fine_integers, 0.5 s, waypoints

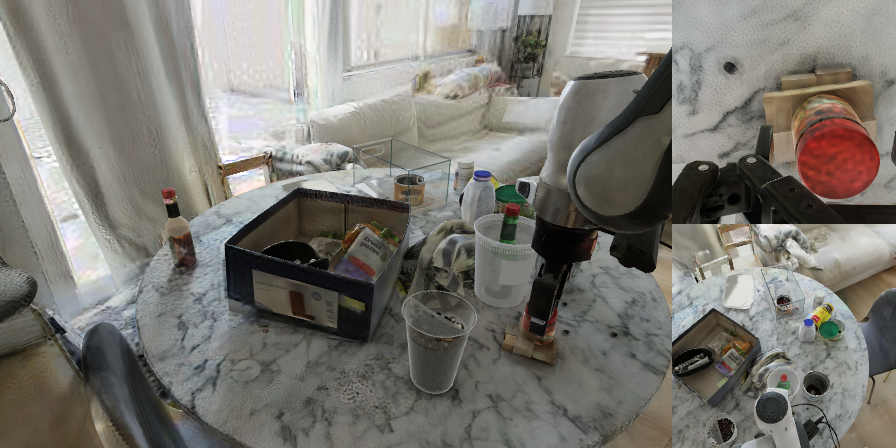R 329 -20 67, 0 0 -100, -25 97 1, 73. Camera 120 519 491, 71 -53 -46, -62 -79 -3
32863,-1981,6722,3980,-31121,-82,7291

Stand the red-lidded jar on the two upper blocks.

33037,-2085,14157,3979,-31108,-73,7191
